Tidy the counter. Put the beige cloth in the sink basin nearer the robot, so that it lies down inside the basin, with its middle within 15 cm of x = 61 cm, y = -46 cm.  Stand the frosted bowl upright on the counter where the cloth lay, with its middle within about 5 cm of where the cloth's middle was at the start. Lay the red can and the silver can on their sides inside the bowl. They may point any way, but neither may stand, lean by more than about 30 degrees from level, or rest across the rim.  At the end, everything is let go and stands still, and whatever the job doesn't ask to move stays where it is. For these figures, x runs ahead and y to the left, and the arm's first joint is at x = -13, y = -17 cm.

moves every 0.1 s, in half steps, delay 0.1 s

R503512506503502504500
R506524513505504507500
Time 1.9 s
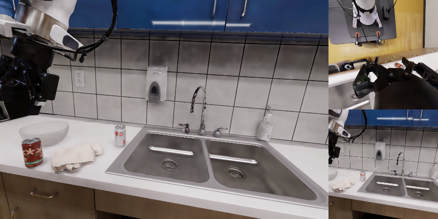C515 R417533331471594485406475525087e417441226

R514548528510508515500
R518570540515510522500
R518572542515510524500
R520578544518510526500
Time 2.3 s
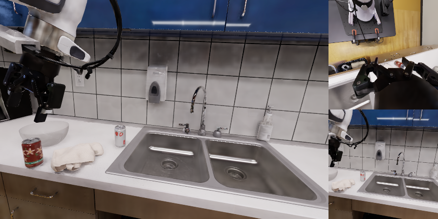C515 R419538334465593490409469527087e418440229

R521580548520512528500
R521584552522512527500
R515562538515510520500
R518564540515508520460
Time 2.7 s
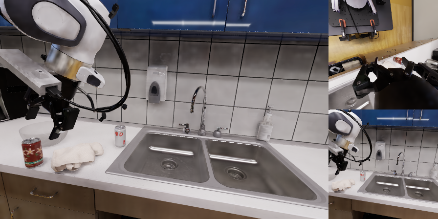C515 R422550340453588500416455530087e421439237

R518566546517510522460
R522576554521512523460
R520564540516508516466
R524570539514508516476
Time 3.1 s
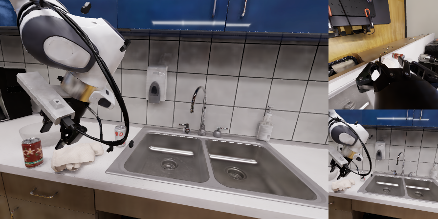C515 R424558346443582509423444530059e424437247

R524570545517510518486
R530576556519512522500
R531562546514508514500
R535570548514508514500
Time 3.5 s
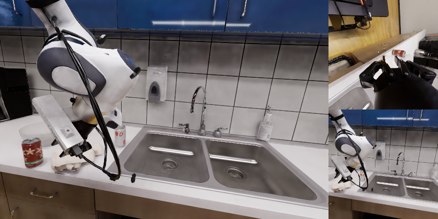C515 R426568350436575518431434530039e426438260

R529570552517508518500
R528572555519510524500
R526560543515506518500
R526560541512506516500
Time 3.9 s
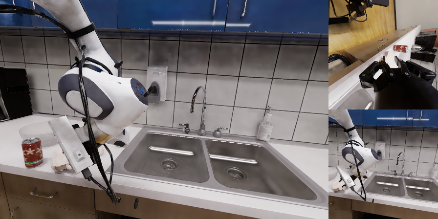C515 R429577356431567526439426529039e427441277

R524550539512506516500
R520542540514506516500
R519538534514506514500
R514532530512504513500
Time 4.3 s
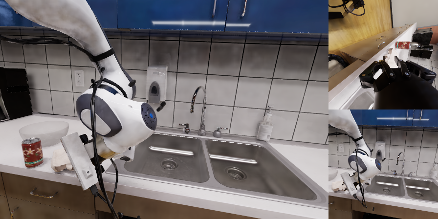C515 R431585360428561531445421528039e429447290

R512524527512504511500
R508518525509502509500
R505514524509504509500
R503512524509504509500
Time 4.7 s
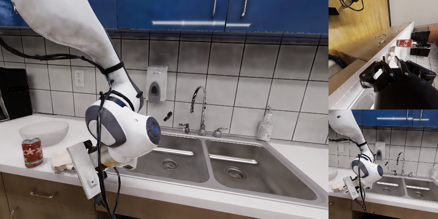C515 R432590362426558534449418527039e430452297

R503512522509504509500
R505510520509502507500
R506504515509502505500
R506500513509502505500
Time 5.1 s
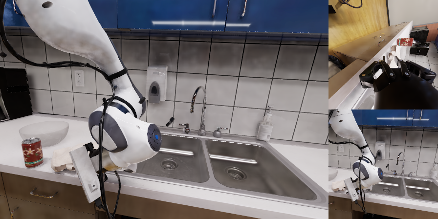C515 R432592364425556535451417526039e431454300

R504494512508502503500
R504492512506502503500
R503492510506502503500
R503492510506502503500
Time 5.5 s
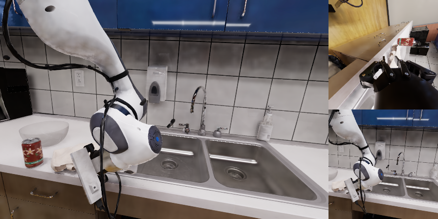C515 R432593364424555535451417526039e432455301

R503494508506502503500
R503496506
hold
hold
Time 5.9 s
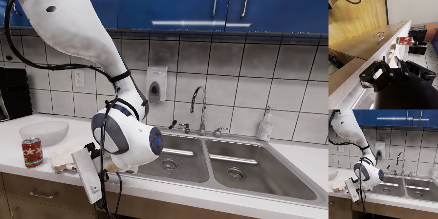C515 R433592365424553538453415524039e432455301

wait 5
R493502505
R487504510
R471508522
R456514532
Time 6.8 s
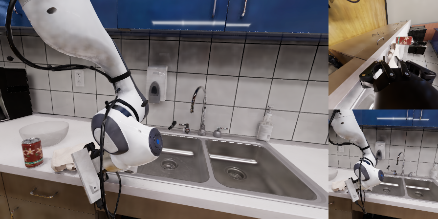C515 R432592366424552538453415523039e432455302

R448520535
R448524533
R457524528495500495500
R469522522495500493500
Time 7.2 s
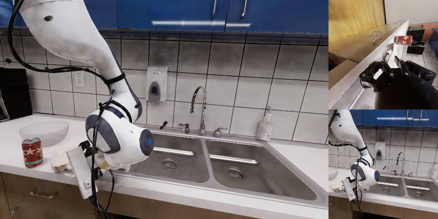C515 R424593371422550539455413522039e431456304

R478518517495500493500
R484516512495502493500
R485516510495502493500
R483516510495502493500
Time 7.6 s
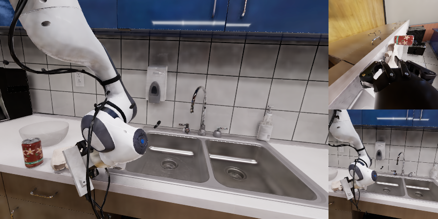C515 R420594374422550538455413521039e429457305

R483518508495502495500
R483518508495500495500
R485518506493500493500
R490518503495500493500
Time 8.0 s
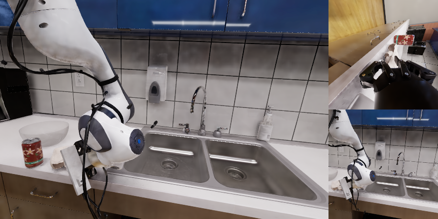C515 R418594375422550539455413521039e428458305

R494516503495502493500
R496516501493502493500
R498514500493502493500
R500514498495500493500
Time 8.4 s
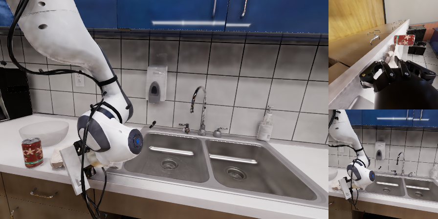C515 R417595376422550539455413522039e428458306

R500512500495500495500
R500508500495500495500
R500504500
hold
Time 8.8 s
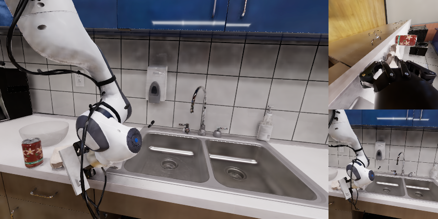C515 R417596376423552538453414522039e427458306

R502504498
R501502496
R501502496
R501502496
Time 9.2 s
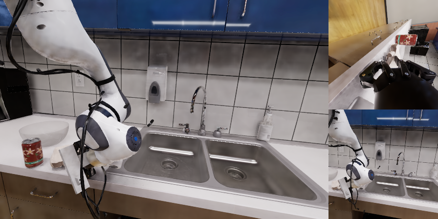C515 R417596376424553538453415523039e427458306

R501502496
R501502494
R501502494
R501502494
R501502494500500500460
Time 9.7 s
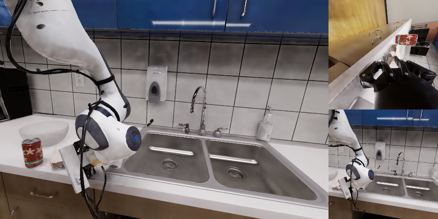C515 R416596376424553538453415523039e427458306

R501502494500500500460
R501502494500500500463
R499498496500500502473
R497498496500500502483
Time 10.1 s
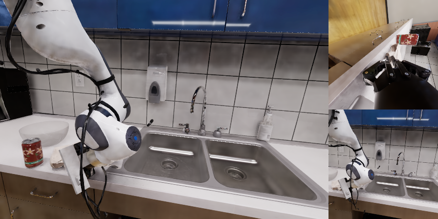C515 R417597376425554538452416524015e427458306

R496496499500500502487
R496496499500500502487
R496496499500500502487
R496496499
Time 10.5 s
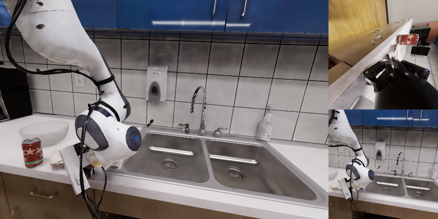C515 R417597376425554538452416524013e427458306

R496496499
R496496499
R496496499
R496486499
R498478498
R498456500
R498436500
R502430502
R506432499
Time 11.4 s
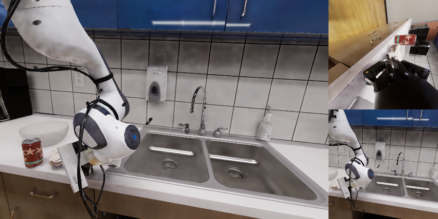C515 R416594376424553538453415525013e426456304

R508448497
R509466495
R507480495
R509488495
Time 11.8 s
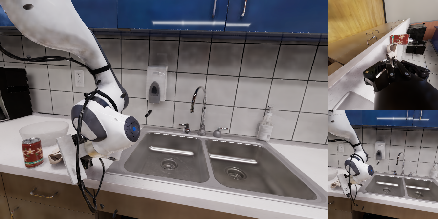C515 R416588376424552539454414524013e426453300

R510490497
R510490499
R508490501
R504494501
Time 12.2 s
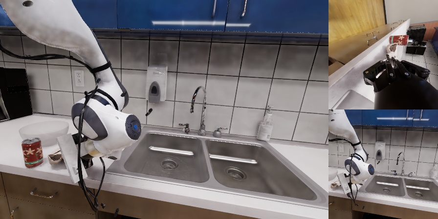C515 R416587375424553538453415524012e426452299

hold
hold
R500504498
R498504500
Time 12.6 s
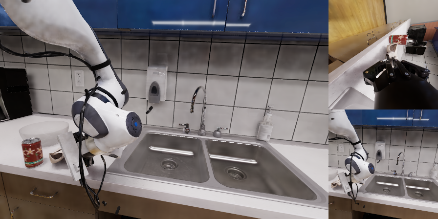C515 R417586376424553538453415524012e426451298

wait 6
R500488502499500496490
R500474502497500492490
R500436500492500483490
R500398498486500474490
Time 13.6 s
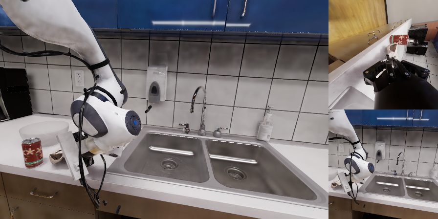C515 R417586376426556537450417525012e425450296

R497358496485500466490
R495332495485502464490
R505326489485504466490
R514334484485506468490
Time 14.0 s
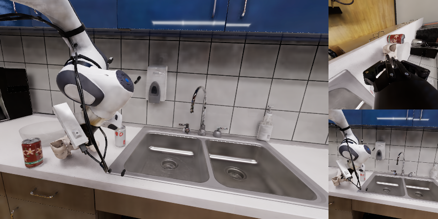C515 R418569378437571529436430531012e423442280

R546368486488508473490
R576400492489510479490
R594444497490510487490
R606476506491510491490
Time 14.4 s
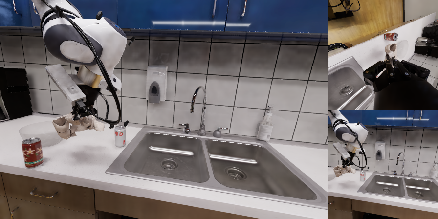C515 R424548378449581528427442537012e423438261

R606494508489508495490
R575504506490504499490
R574510510488504500490
R577516516488502500490
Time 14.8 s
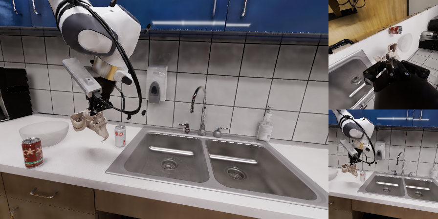C515 R438544379455584530427446541012e425438260

R592518520488504498490
R573518514488502500490
R577522518488502500490
R579524519488500500490
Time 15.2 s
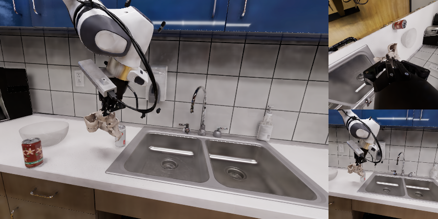C515 R449545381458585530428448545012e426439266

R592526522490502497490
R575524516490500499490
R577530518490498499490
R580534521490498499490
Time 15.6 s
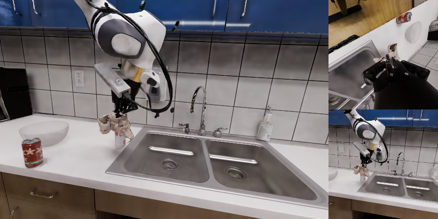C515 R460547384461587530429451550012e427440273

R590538526492498497490
R571532520492496499490
R572538524492496499490
R573540530492498501490
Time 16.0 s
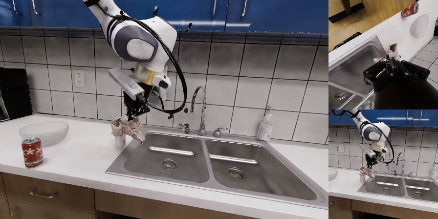C515 R470550387465589529429455553012e429443280

R582546535494498499490
R564540527494498501490
R563546532494498503490
R564550538496498503490
